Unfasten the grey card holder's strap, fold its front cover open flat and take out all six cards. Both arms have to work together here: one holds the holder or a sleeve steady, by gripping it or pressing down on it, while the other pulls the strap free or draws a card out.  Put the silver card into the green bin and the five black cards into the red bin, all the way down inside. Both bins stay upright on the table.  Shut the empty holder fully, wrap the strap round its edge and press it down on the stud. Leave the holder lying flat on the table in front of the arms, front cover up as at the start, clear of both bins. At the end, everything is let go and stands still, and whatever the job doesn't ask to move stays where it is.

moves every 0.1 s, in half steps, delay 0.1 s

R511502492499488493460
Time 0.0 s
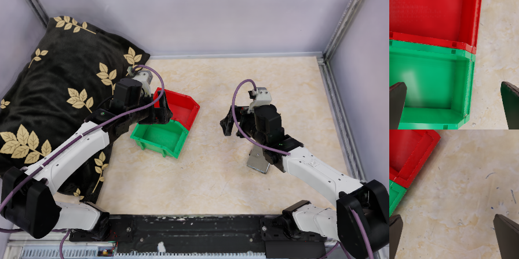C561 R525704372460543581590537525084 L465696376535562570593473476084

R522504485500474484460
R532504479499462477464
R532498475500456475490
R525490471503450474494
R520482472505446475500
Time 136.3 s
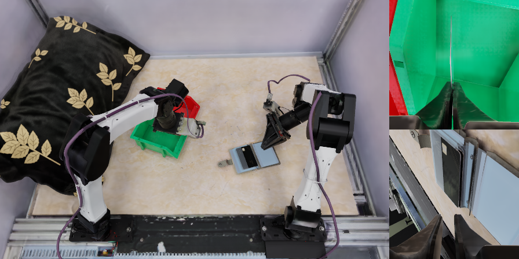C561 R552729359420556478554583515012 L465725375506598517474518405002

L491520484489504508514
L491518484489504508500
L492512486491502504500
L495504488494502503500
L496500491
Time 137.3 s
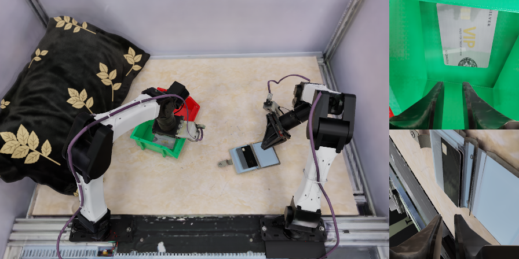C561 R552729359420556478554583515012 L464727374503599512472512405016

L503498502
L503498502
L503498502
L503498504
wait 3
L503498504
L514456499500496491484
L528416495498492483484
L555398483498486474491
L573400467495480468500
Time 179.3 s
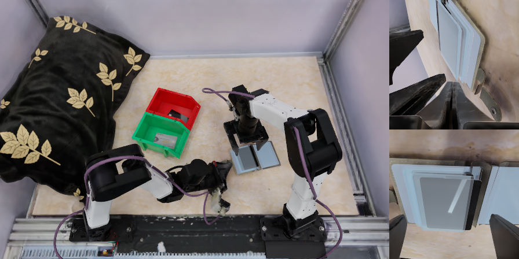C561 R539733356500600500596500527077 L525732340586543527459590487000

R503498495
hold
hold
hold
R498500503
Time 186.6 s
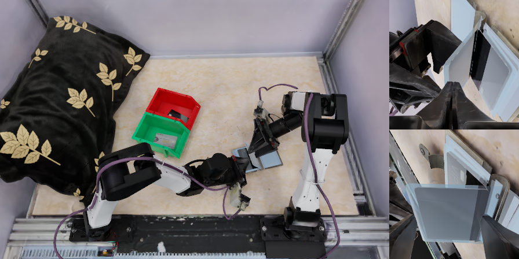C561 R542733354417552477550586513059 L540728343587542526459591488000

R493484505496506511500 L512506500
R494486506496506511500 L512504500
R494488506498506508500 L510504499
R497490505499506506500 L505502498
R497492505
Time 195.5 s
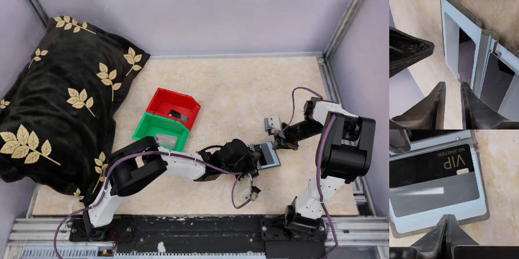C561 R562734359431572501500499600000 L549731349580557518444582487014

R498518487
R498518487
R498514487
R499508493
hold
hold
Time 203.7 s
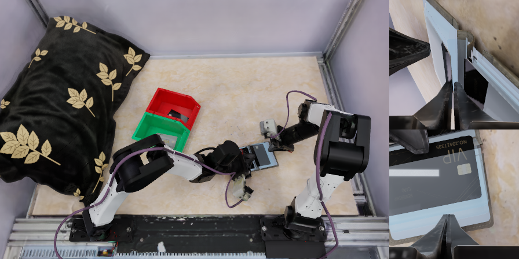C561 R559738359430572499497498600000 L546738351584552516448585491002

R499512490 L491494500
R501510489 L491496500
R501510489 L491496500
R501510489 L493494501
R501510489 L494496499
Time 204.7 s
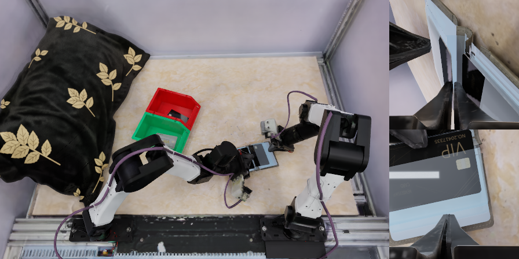C561 R559738359430571499498498600000 L545737351584551517450586490002

R501510489
R501510489
R501510489
R501510489
R501510489 L500500500500500500514
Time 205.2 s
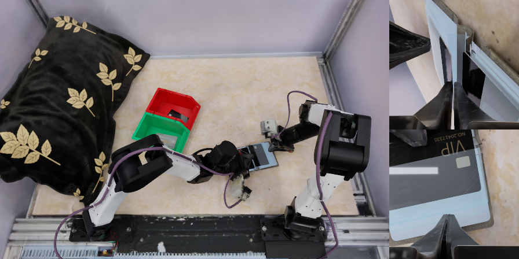C561 R559738359430571499498498600000 L545737351584551517450586490002

R501510489 L500500500500500500511
R501510489 L500500500500500500509
R501510489
R501510489
R501510489
R501510489 L506506501
R501510489 L511508501
R501510489 L514510503500502500500
R501510489 L514508503
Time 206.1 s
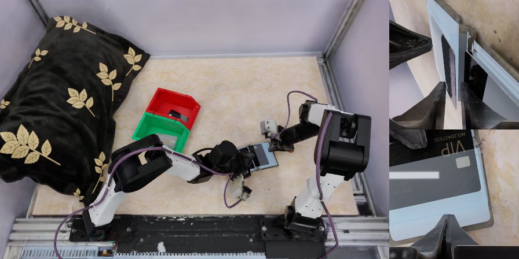C561 R559738359430571499498498600000 L545737351584551517450586490013

R501510489 L514508503
R501510489 L512512502
R501510489 L511514501
R501510489 L511514501
R501510489 L509516500
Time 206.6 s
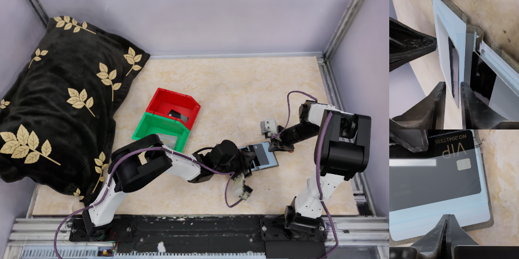C561 R559738359430571499498498600000 L547735351585550517451587490013

R501510489 L504520497
R501510489 L500516496
R501510489 L500506496
R501510489
R501510489
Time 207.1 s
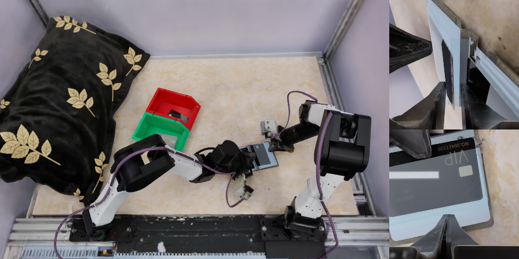C561 R559738359430571499498498600000 L547738351584551517450586490013

R501510489
R501510489
R501510489
R501510489
R501510489495498497500 L504500500
R501510489 L506500501
R501510489 L506500501
R501510489 L503500502
R501510489 L502500501503500499495
R501510489 L502500501503500499495
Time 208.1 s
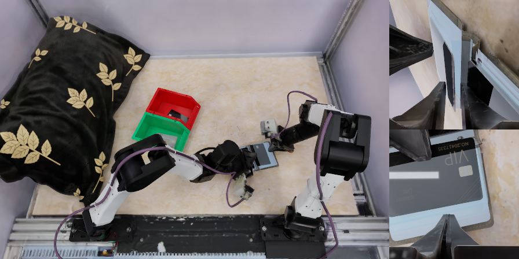C561 R559738359430571499498498600000 L548738351584551516450586490011

R501510489 L502500501501500498495
R501510489 L501498503501500498495
R501510489 L501496503501498498495
R501510489
R501510489
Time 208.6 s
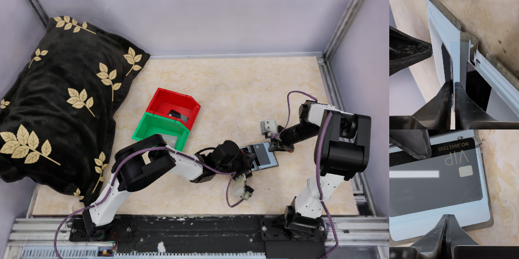C561 R559738359430571499498498600000 L548738352585551516450586490003

R501510489
R501510489 L500498504500498500505
R501510489
R501510489
R501510489
R501510489
R501510489
R501510489
R501510489
R503510490
R503510490
R501510489
R501510489
R501510489
R501510489 L492498498502500497500
R503510490 L481496497501500494500
R501510489 L482496495501500494500
R501510489 L477494492502500492500
R501510489 L474492493501500494500
R501510489 L471492491501500494500
R501510489 L468490492501500494500
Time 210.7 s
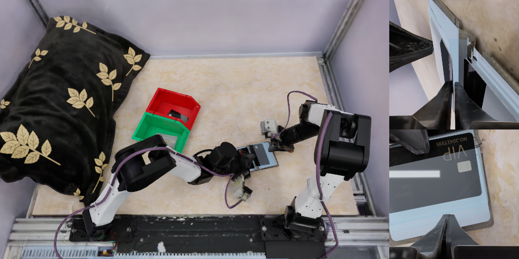C561 R559738359430571499498498600000 L546738351586547518454588491003

R501510489 L465488492
R503510490 L465488492498500495500
R501510489 L469490494
R501510489 L475490495
R501510489 L481490494
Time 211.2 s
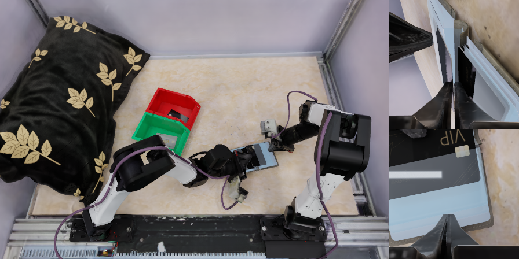C561 R559738359430571499498498600000 L543737351588544519457590492002

R501510489 L483490493
R501510489 L483490493
R501510489 L482492495
R501510489 L485492494
R501510489 L493494496
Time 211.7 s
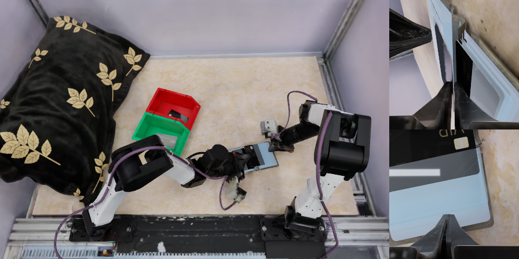C561 R559738359430571499498498600000 L541737350588544518456590491002

R501510489 L499494497
R501510489 L502496497
R501510489 L504496497
R503510490 L504496497
R501510489 L503496499
R501510489 L503496499
R501510489 L503496499
R501510489
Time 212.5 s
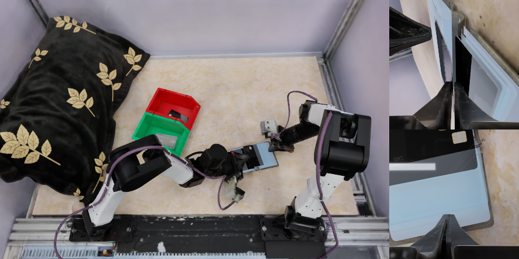C561 R559738359430571499498498600000 L541736350588544518456590491002

R501510489
R501510489 L488492498
R501510489 L473486494
R501510489 L464476491
R501510489 L463470493
R502492492 L472470496
R501478494 L480478496502500501504
R500466496 L484490496
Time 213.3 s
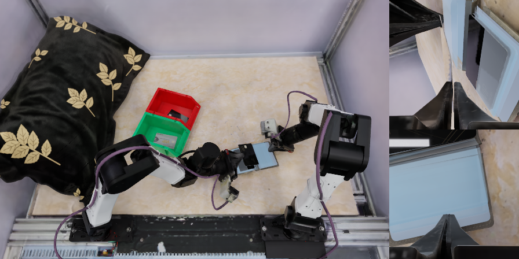C561 R559738359430571499498498600000 L535729349589542518459591491002

R500458496 L487500495
R501452498 L486506497
R502450505 L489508499
R502448513505498496500 L492510498
R504446514507498495500 L494512499
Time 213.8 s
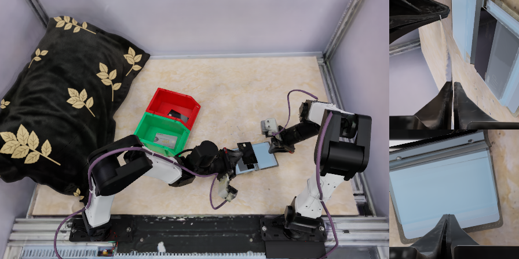C561 R559736356429570495497505600000 L534727348588543518458590491002

R503444515509498496500 L494512499
R503442515509498496500 L494512499
R503446515509498496500 L494510499
R503452515509498496500 L496510500
R503458515509498496500 L497506501
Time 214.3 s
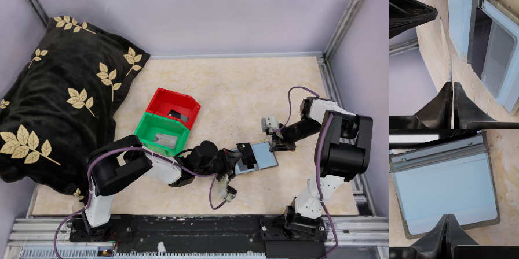C561 R559733356429570494497506600000 L534728348588544518457590490002

R503462515512498495500 L499504502
R502462517512498495500 L500504500
R504462518512498495500 L500504500
R503466515511498497500 L500504500
R502480508506500497500 L500504500
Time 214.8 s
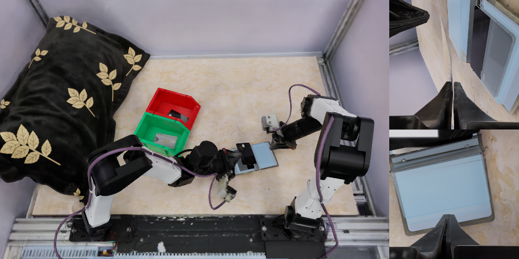C561 R559729358430572497497501600000 L533728348588544518457590491002

R501496498 L500504500
R500504496 L498504499
R499506497 L500504500
R499504497 L500504500
R499504497 L500504500
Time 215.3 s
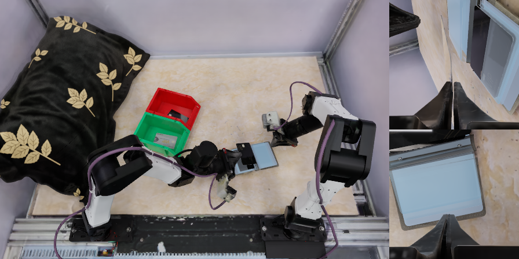C561 R559728358431572498497500600000 L533728348588544518457590491001

R499504497
R499504497 L500504500
R499504497
R499504497
R499504497
R497504498486508501512 L499486502493490508500
R495504497474518502512 L495468504485478515500
R492504498462526502512 L495446509479466521500
R490504501458530502500 L501414514480458519500
R491500504456532501500 L499406513480454519500
R491498504455532503500 L486424513476452523500
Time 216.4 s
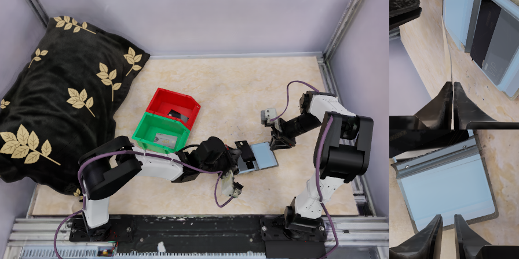C561 R558729357430571493509518598012 L534720350580554525451584477001

R489496503453534502500 L460452523472450530500
R489498503452534503500 L440462533471450532500
R487496502455534503500 L425464545474452531500
R487494502459532505500 L414462553477456526500
R489494503465526506500 L417464555483462523500
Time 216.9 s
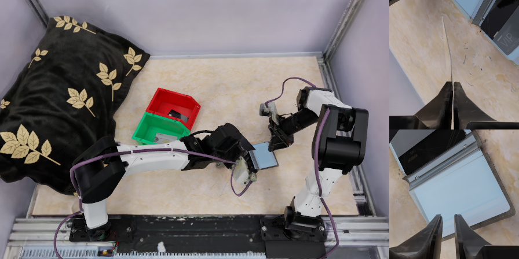C561 R557729357430570488527542586012 L529713355563571532446570453001

R488492505467526507500 L413464557485464519500
R485492506467526507500 L418460553486468517500
R484492507469524506500 L426456551487470516500
R484492507469526506500 L426456555487470516500
R485492510468526508500 L424460554486468517500
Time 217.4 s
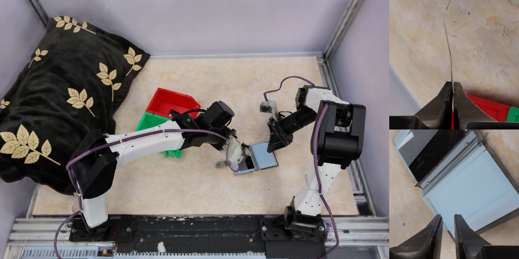C561 R556730356429568485539557573012 L515708367548580536449559437001

R485492510470524509500 L427472549486470517500
R485492510470524509500 L422486550482470520500
R486492508470526509500 L420498549480470523500
R486492508471526507500 L424500547480472523500
R485492510468526508500 L421498548480472523500
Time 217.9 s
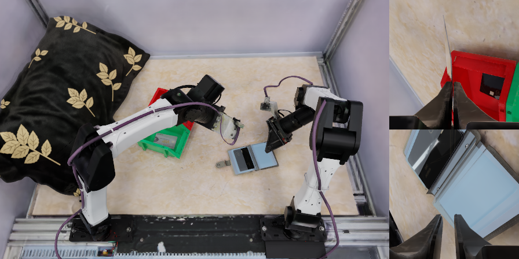C561 R554730356426565483547568556012 L504702380537586537457550425001

R487492511468528508500 L418498546479472525500
R489492512470526509500 L422498541482474524500
R490492510468528508500 L419506542482474524500
R489492512468528508500 L416512540480474523500
R489492512471526507500 L421514539481474522500
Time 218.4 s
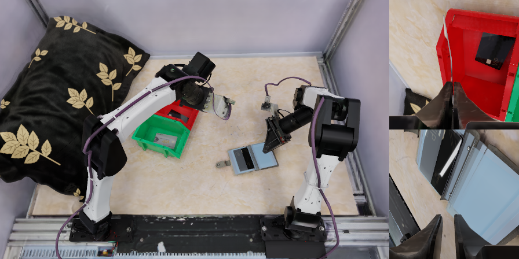C561 R553730355424562481553577536012 L492700391523591533464540415001

R491492513471528507500 L417516543481474522500
R491492513469528506500 L415520542480474523500
R492492514471528507500 L421520536483478523500
R497494514478522506500 L440548517485484519500
R498492515487516507500 L458576493487490516500
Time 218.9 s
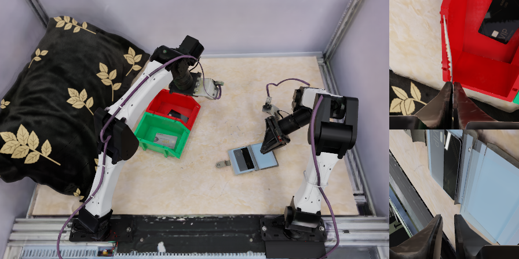C561 R551730355422559480557581516012 L480703403512595529474531409001

R500492516493512508500 L477564483491494511500
R500492516496508507500 L490550492502496505500
R501494514498508508500 L503514511514496496500
R503494515499506506500 L506510515516496495500
R502496513499506506500 L507494513516496495500
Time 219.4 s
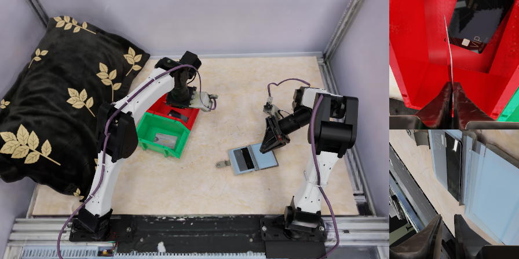C561 R551730356420558481556582512012 L475721399505598518473519406001

R501496507 L506490515515496497500
L505486512514498496500
L504486509514498496500
L502488505511498497500
L502484505511498497500
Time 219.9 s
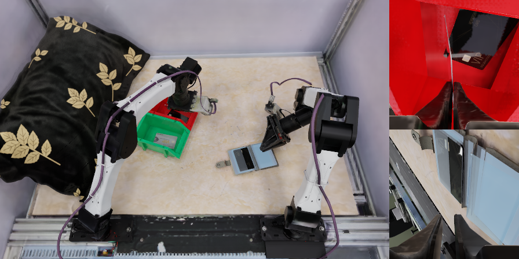C561 R551729357419556483555583510012 L476727399506598520474521406001

L502480508513498498500
L502482508512498500500
L501482507510498499500
L502478505510498499500
L500476504509498500500
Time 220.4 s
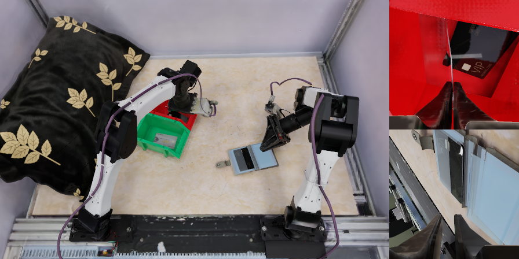C561 R551729357419556483555583510012 L476729400507597522474523406001

L499476502507498499500
L499476502506498501516
L497476501506498501516
L497476501506498501513
L498478499506498501500
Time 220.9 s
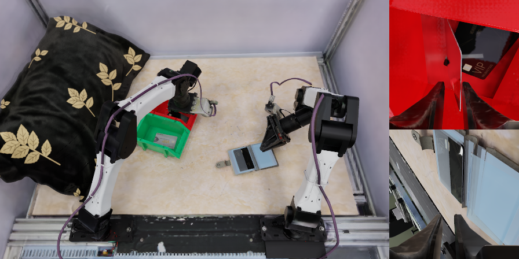C561 R551729357419556483555583510012 L476729400507597522474523406016

L500478500
L502484501
L503492499
L504500497
L503502499
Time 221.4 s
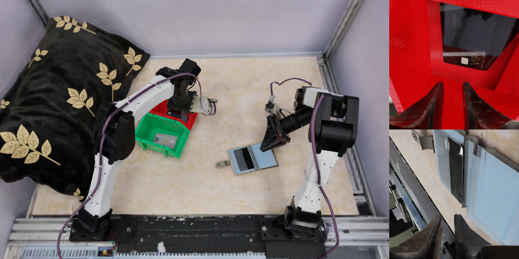C561 R551729357419556483555583510012 L476726400506597525475526407016

hold
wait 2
L514466487496496491494
L526428473494494483494
L544414458493490476492
L558414441490490469494
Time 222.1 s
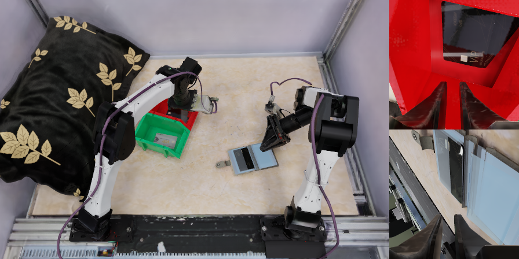C561 R551729357419556483555583510012 L478720400509596526478527406009

L554436436488492473495
L559462430484492471500
L563482427484490471500
L567490425482488470500
L573494422483488468500
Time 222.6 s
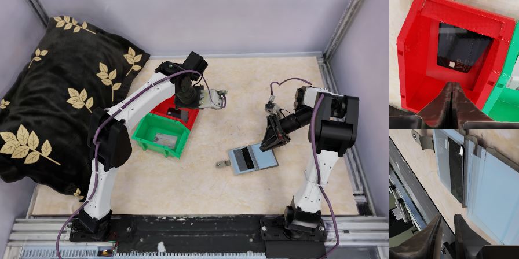C561 R551729357419556483555583510012 L488711388522595522487525404000

L582494426485488464500
L579496432488488464500
L580504434487486461500
L581510437489486457500
L578512445488486459500
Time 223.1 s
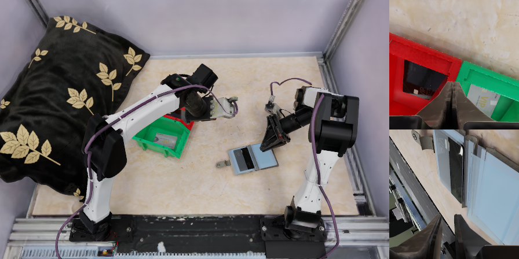C561 R551729357419556483555583510012 L500712373535592518498520402000

L582516447489486457500
L587518450489486453500
L582522452490486456500
L584520451489488453500
L591516452490486451500
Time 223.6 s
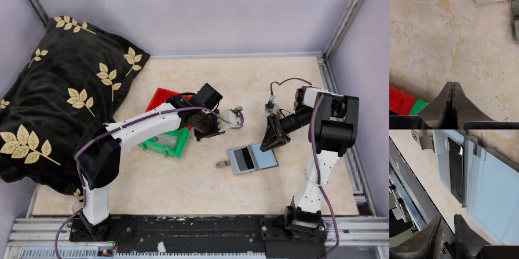C561 R551729357419556483555583510012 L510718362549586516510513401000

L587512454492488452500
L589516455492488452500
L587514463494490453500
L581512469494490458500
L564500483496494466500
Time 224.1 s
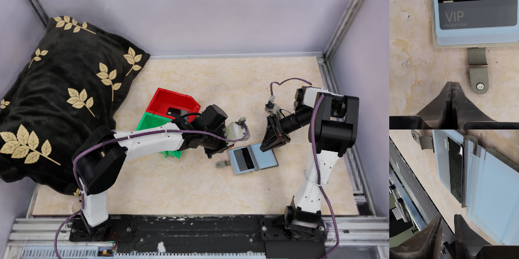C561 R551729357419556483555583510012 L520726351563576517520505402000

L557504495498496471500
L547516501498498478500
L538530501498500483500
L532542495497502489500
L526550494495502493500
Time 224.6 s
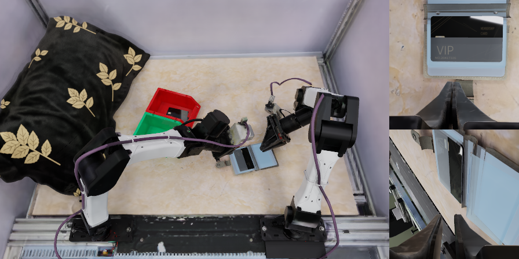C561 R551729357419556483555583511012 L527725351571567520524503403000

L522550494494502494500
L521546496496502495500
L521544496496504495500
L522544494496504495500
L517542494495504497500
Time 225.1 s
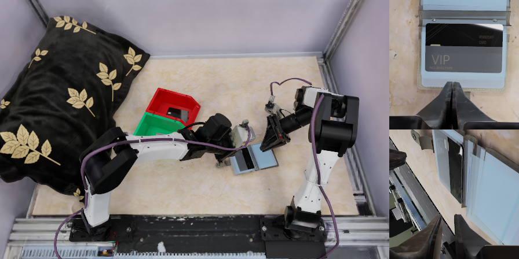C561 R551729357419556483555583511012 L529728351572566520525502403000

L513536493497504498500
L510532494
L510530494
L508530493
L508532493
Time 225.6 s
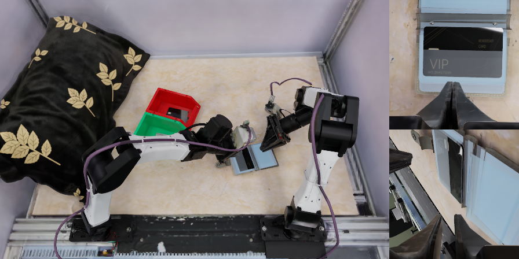C561 R551729357419556483555583511012 L530729351573565520526502403000

L507530492
L504520493
L502504497
L504494500
L502494501
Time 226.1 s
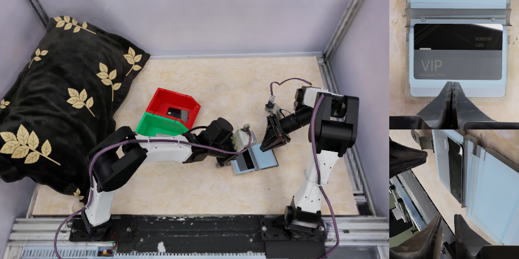C561 R551729357419556483555583511012 L531734350573566518524500403000

L502496501
L499496502
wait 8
L497504498
L493508496
L492514493
L492514493
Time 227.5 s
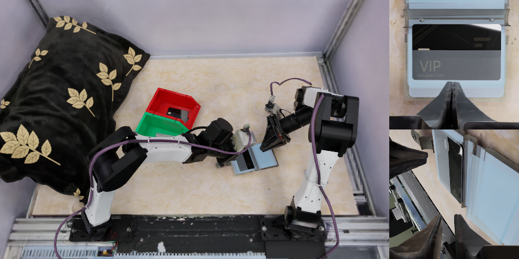C561 R551729357419556483555583511012 L530735350572567517524499403000

L499510497
L503510502
L505504503
L505504503
L503506499
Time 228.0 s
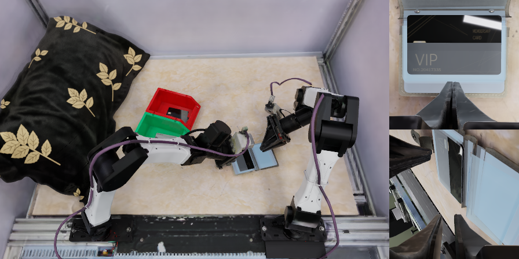C561 R551729357419556483555583511012 L529736349573566518524500403000

L502508501
L502508501
L503508499
L501508498
L501508498
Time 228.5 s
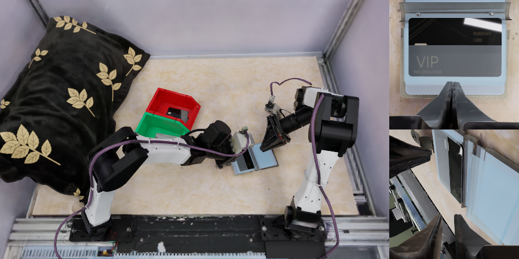C561 R551729357419556483555583511012 L530736349574565518524500403000

L498508499
L500508500
L499506502
hold
hold
